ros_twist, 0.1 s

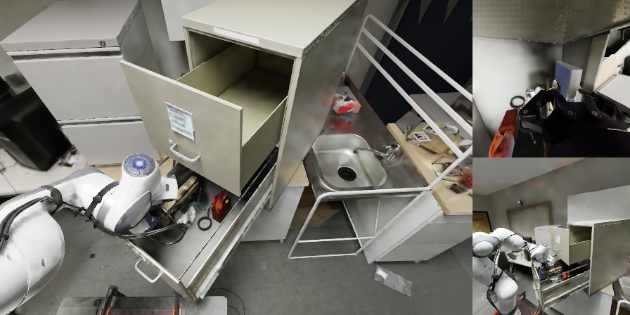R 402 -37 273, 17 24 -96, 53 80 29, 43. Camera 8 -340 1006, 66 1 -75, 0 -100 0

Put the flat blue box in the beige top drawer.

twist: {linear: {x: 0.004, y: 0.003, z: 0.000}, angular: {x: 0.00, y: 0.00, z: 0.00}}
gripper: {position: 0.003}
